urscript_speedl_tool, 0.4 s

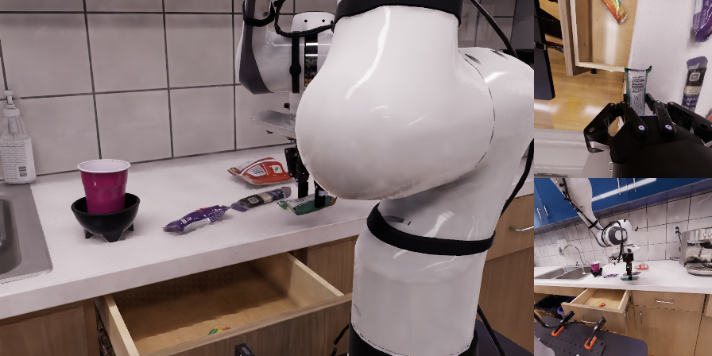R 87 329 939, 1 100 1, -60 0 80, 46. Camera 568, 0 29 96, 100 0 0

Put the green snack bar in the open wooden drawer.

speedl(in_tool([0.139, -0.054, 0.002, 0.00, 0.01, -0.52]), a=5)
rq_move(236)
